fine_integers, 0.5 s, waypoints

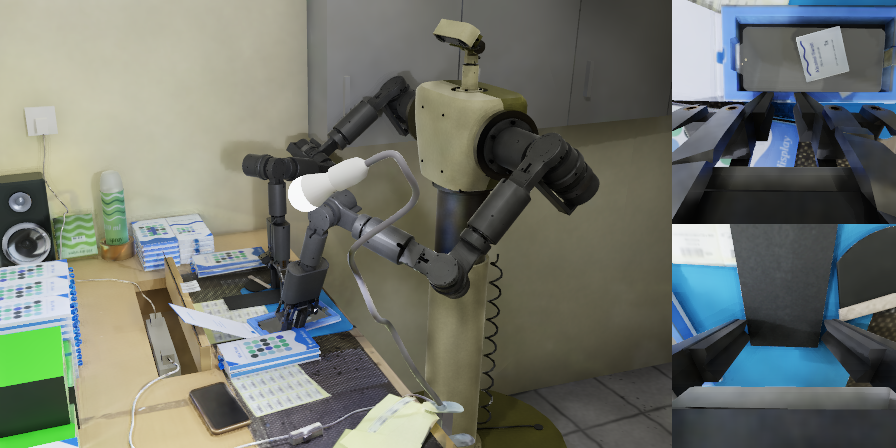R 472 -111 7, 1 6 -100, 2 -100 -6, 75. L 506 114 26, 9 -37 -92, -98 -22 0, 22. Camera 944 1615 855, -32 -88 -34, -94 34 0
47222,-11097,693,-30777,-326,-188,7525,50582,11406,2594,22380,-17891,4465,2165

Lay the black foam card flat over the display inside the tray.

47270,-11034,116,-30775,-413,-296,7760,50572,11413,2595,22388,-17888,4458,2376
